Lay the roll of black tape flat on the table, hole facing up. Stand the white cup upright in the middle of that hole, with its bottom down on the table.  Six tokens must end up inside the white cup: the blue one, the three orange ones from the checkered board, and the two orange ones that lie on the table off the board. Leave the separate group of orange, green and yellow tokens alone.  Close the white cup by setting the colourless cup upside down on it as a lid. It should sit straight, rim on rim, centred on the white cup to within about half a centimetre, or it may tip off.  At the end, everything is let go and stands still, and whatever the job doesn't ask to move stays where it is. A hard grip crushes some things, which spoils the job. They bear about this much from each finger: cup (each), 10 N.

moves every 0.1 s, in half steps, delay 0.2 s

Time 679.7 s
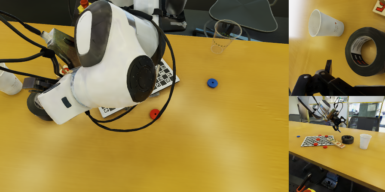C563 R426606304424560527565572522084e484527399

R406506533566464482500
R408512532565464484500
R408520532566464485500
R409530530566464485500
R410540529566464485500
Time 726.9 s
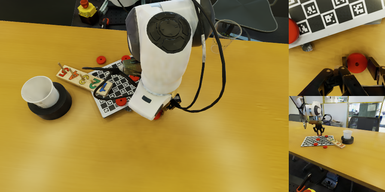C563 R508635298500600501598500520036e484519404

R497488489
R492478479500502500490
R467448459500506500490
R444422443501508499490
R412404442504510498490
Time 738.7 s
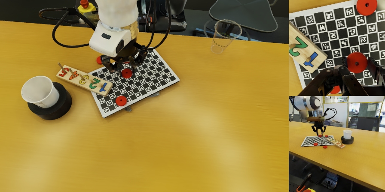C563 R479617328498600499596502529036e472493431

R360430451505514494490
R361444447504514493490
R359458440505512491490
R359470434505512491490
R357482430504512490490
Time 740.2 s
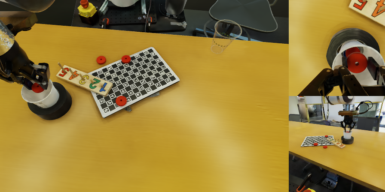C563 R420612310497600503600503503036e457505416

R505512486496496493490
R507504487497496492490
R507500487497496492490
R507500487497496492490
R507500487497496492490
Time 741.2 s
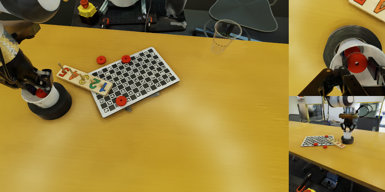C563 R421616308500600501600500506036e456507414

hold
hold
hold
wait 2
R500500503500500500514
R500500503500500500509
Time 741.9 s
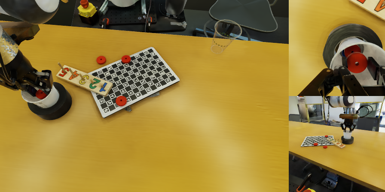C563 R421617307500600501600500506036e455508414

R500500503500500500509
hold
hold
hold
hold
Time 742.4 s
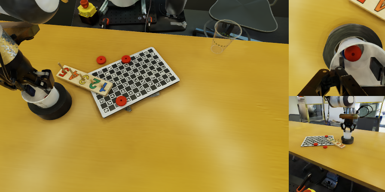C563 R421617307500600501600500506045e456507414

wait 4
R500488503
R500474503
R506436505
R510400510500498500500
R551400542501492499519
R590414573503486500519
R625458603503482500515
R643494628503480503507
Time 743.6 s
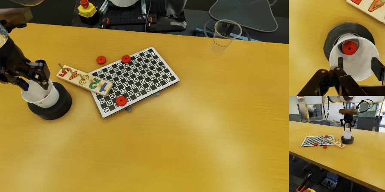C563 R424604308501600499600499508057e458502420

R644522636502480504500
R635538637500480506500
R628548635499482507500
R624550629497484509500
R620556623495484509500
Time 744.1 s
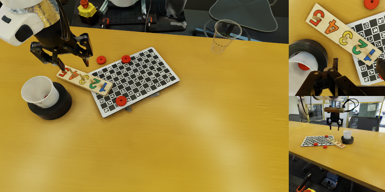C563 R452608328504600503597496522064e465492434

R619558619495484509500
R612570612493486507500
R604580602495486506500
R566578570495492506500
R533574538495496506500
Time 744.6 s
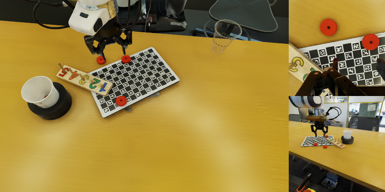C563 R477622349503600503594496534064e470488443

R506552511495500506500
R496538496495502506500
R497522489496504504500
R497512486496504504500
R497504486496504504500
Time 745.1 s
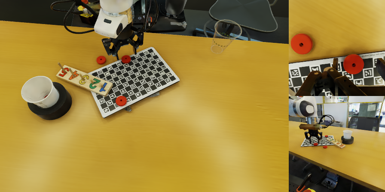C563 R481632356502600502593497537064e472488442

R497502486496504504500
R495502487496504504500
R495502487496502504500
R497502489
R498502493
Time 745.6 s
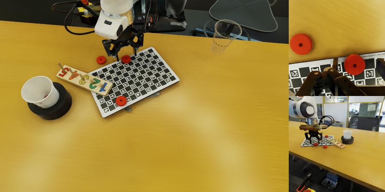C563 R481633355501600501593498537064e472489441

R500502494
hold
hold
hold
hold
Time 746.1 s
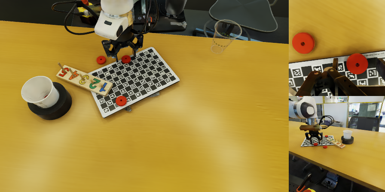C563 R480633354500600500593500536064e472489441

hold
hold
hold
hold
hold
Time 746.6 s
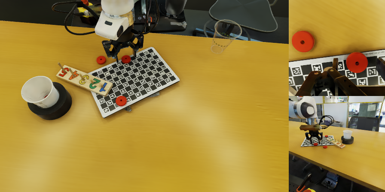C563 R481633354500600500593500536064e472489440

R500500503501500501460
R500498503501500501460
R500498503501500501460
R500498503501502499460
R500498503501502499460
R500500503501500499464
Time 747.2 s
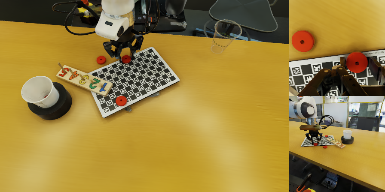C563 R481633353500600500593500536036e472489440

R500500503501500499464
R502500504501500499464
hold
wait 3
R497484500501502499490
R494468497500504500490
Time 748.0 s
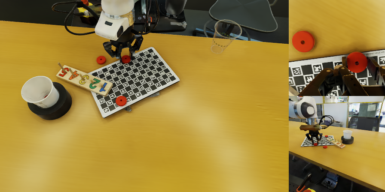C563 R481633354500600500593500536036e472489441

R469434477500508500490
R443404458499514501490
R413388435497520500490
R395384422497522500490
R384396414497522500490
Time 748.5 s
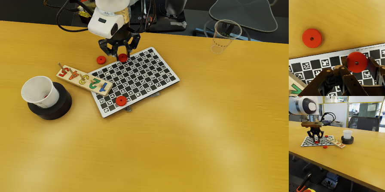C563 R475624349500600502595500530036e470488442

R379410407499520499490
R376426401499518499490
R374440394501518499490
R373454387501518499490
R370462382501518499490
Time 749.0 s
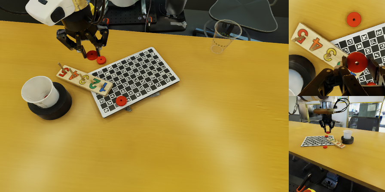C563 R452605334500600500599500515036e466489441

R368474377501512499490
R364482373501508499490
R383518388
R400550402
R435572432
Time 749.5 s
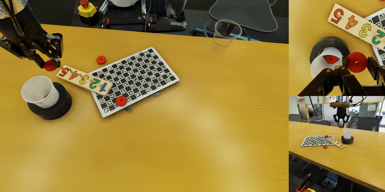C563 R429597316500600500600500504036e461496428

R463580455
R482576472
R488570478
R489554479494496500490
R491544481493496502490
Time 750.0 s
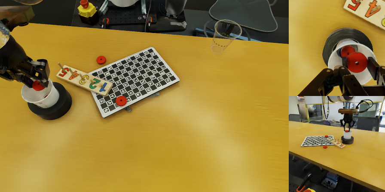C563 R422609310501600503600499504036e456505417

R489528482493496502490
R491516483493496502490
R491508486493496502490
R491506486493496502490
R491506486493496502490
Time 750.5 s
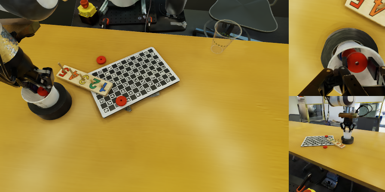C563 R422615309501600504600499504036e456507414

R493506490494498500490
R494506495
R496506499
hold
hold
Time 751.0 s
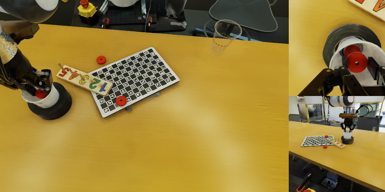C563 R421616307500600501600500505036e456508414

R504500501
R504498501
R503498503
hold
hold
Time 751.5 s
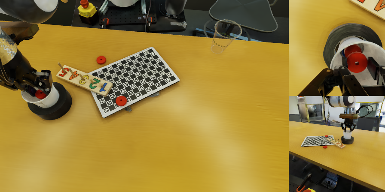C563 R421616307501600501600499506036e455508414

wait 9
R501498501500500500514
R501498501500500500509
R500500500500500500509
hold
hold
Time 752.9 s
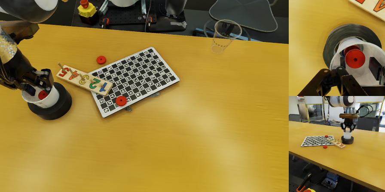C563 R421616307501600501600499505045e455507414

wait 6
R500490500
R500478500
R508442500500498500500
R518408501501496501500
R570408505503488500519
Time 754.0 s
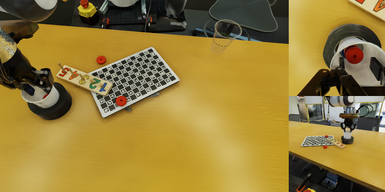C563 R421614307501600500600499505045e456506415

R616420507504482501519
R655456510506478503515
R672488515507476504507
R671518522509478505500
R659534523507480507500
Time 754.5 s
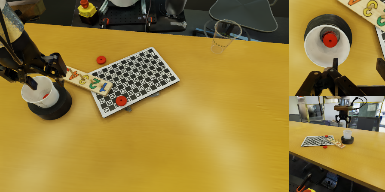C563 R442601305503600498599497517064e461502420

R645554517503482508500
R636568512502482510500
R609596509500482508500
R585622503500482508500
R542620496500488508500
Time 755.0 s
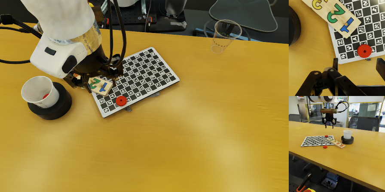C563 R474611308504600501595496531064e469501419

R511610491500494508500
R492578488500500508500
R488550486499500507500
R488524486499502507500
R488510486499502507500
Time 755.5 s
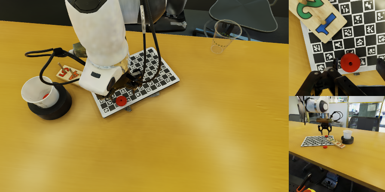C563 R481629309503600501593497536064e471505414

R487504488499502507500
R488504489499502507500
R488504489500502506500
R487504491500502506500
R490504490500502506500
R493504490
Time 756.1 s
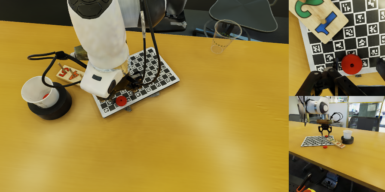C563 R480629309502600501593498536064e471506413

R497504492
R500504492
R501504496
hold
hold
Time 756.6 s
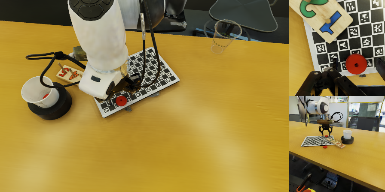C563 R479630308501600500593499535064e471507413

hold
R500498503
R500498503
R499498504
R499498504
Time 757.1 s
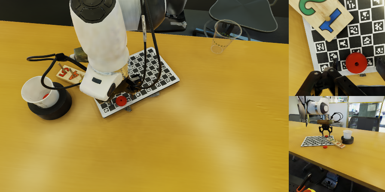C563 R479630307500600500593500536064e471507412

R499498504
R500498503
R502498504
R500498503
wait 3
R501498501500500500460
R501498501500500500460
R501498501500500500460
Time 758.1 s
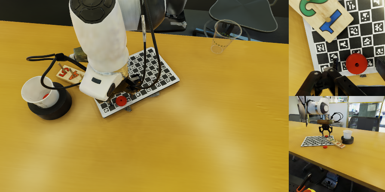C563 R479630308500600501593500536060e471507412

R501498501500500500460
R501498501500500500460
R501498501500500500464
R500498500500500500464
R499498501500500500464
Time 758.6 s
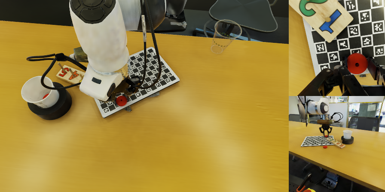C563 R479630308500600501593500536036e471507412

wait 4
R497486489500502500490
R493472475500506500490
R471438449500514500490
R449412428500522500490
R418396424499528499490
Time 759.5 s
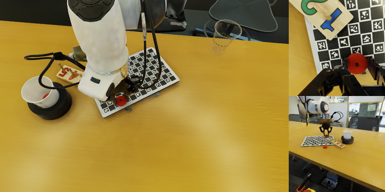C563 R478626306500600501594500533036e471507412

R394394426500532497490
R373404442500532494490
R364416453500534494490
R356434470500528494490
R352446480500522494490
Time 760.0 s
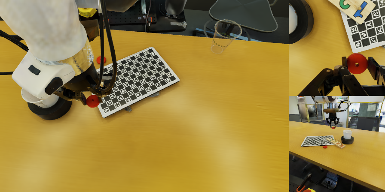C563 R457604296497600501599502515036e466507412

R353468502500514492490
R352484521500504492490
R379528551500498492490
R408564575498496493490
R456584562498494493490
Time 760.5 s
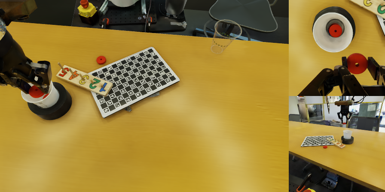C563 R426594299497600502600503503036e459507414

R490588543496494493490
R512584519493492493490
R516580507491494495490
R514568499491494495490
R511558494491494495490
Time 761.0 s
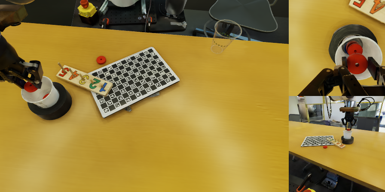C563 R419608308498600504600502503036e456506415

R510542490491494495490
R509530487493494496490
R508522486493494496490
R507518484493494496490
R507518484493494496490
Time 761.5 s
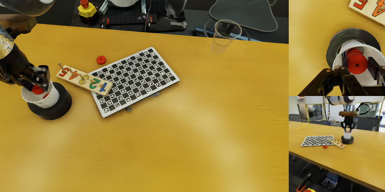C563 R420613309498600504600502503036e456506415

R507518484493494496490
R507518487494496495490
R504514493496498496490
R501508496
hold
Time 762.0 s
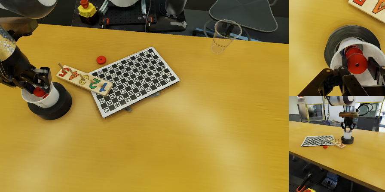C563 R421615308500600501600500505036e455507415

hold
hold
hold
hold
hold
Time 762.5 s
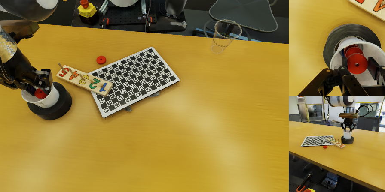C563 R421615307500600501600500505036e455507415

hold
hold
R500496500500500500514
R500498500500500500508
R500498500500500500508
hold
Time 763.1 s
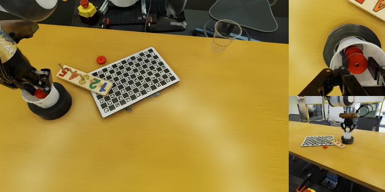C563 R421615307501600500600499505042e455507415

hold
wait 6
R500488500
R499474501
R505434510501494501500
R512400519503490500500
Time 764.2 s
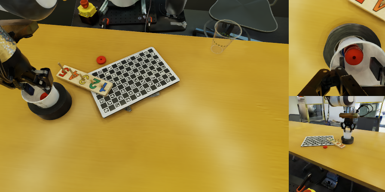C563 R421614307500600500600500505044e455506416

R543404565503482500519
R572420605504474501519
R596468644504468501516
R608506669506466503507
R608542674504464504500
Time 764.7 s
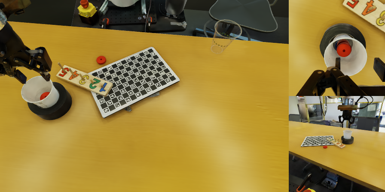C563 R428600314502600499599498516064e459498425

R602562672502464507500
R594582664499464507500
R586594654497464509500
R568614629496464507500
R555630606497464506500
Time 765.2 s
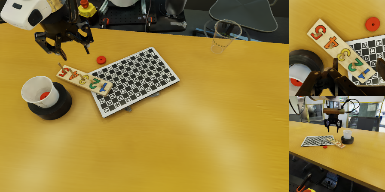C563 R449611341503600502593496537064e465489441

R529618568497474506500
R511602535497484506500
R499572510497490506500
R496550496499494504500
R495530490499494504500
